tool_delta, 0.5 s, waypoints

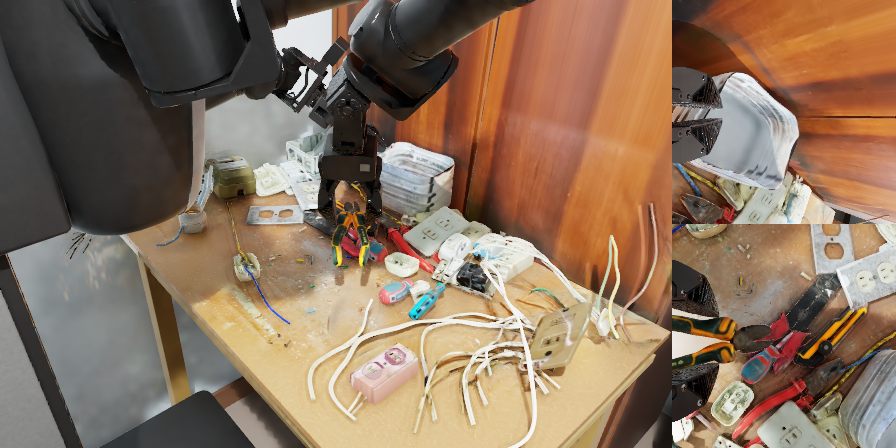R 26 490 784, 3 97 24, 99 0 -11, 46. L 96 483 1073, 81 56 -18, -23 1 -97, 7. Camera 595, 0 53 85, 100 0 0

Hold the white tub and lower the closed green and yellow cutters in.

R535514487493513512482 L495501501500499499498
